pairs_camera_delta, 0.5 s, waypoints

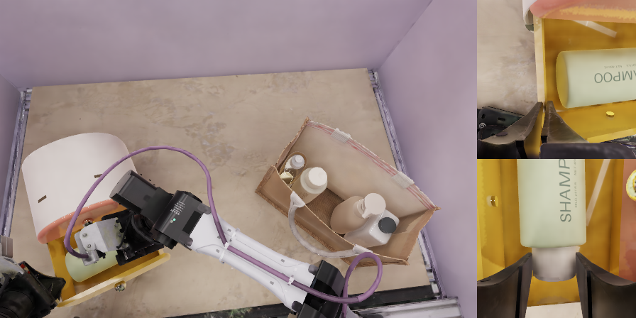R -229 171 665, -70 46 55, -43 -88 19, 47. L -367 248 610, -10 -26 96, 89 -46 -2, 5. Camera 852, 5 -35 -93

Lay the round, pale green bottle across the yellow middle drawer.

R: position x=-1 y=-1 z=-3 rotation rx=-0.6 ry=-1.3 rz=-0.3 grip=-45 | L: position x=+0 y=+0 z=+0 rotation rx=-0.1 ry=-0.1 rz=+0.0 grip=-5
